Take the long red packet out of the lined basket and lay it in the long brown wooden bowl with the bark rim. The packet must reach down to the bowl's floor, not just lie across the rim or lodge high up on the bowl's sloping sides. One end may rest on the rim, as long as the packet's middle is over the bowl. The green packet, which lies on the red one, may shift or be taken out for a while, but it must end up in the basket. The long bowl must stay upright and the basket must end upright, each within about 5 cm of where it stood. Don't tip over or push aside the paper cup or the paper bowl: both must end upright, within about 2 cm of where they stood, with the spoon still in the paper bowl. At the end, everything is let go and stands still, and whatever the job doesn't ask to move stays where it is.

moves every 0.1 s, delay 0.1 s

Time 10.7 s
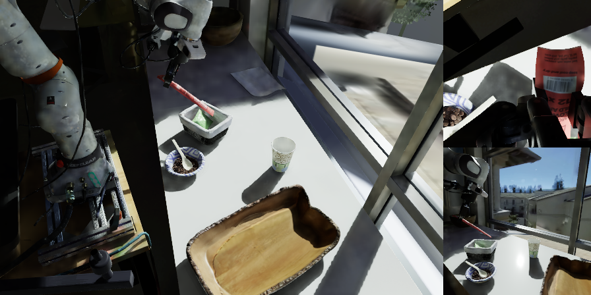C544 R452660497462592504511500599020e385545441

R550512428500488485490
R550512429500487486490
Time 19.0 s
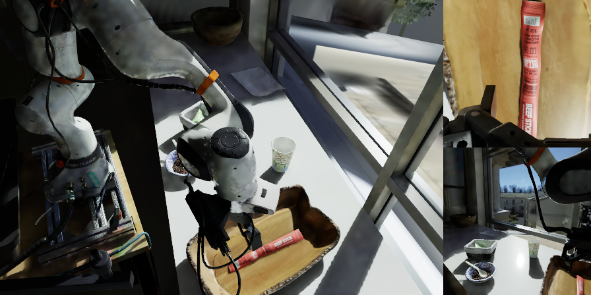C544 R512684363512599506456500590088e425557420

done
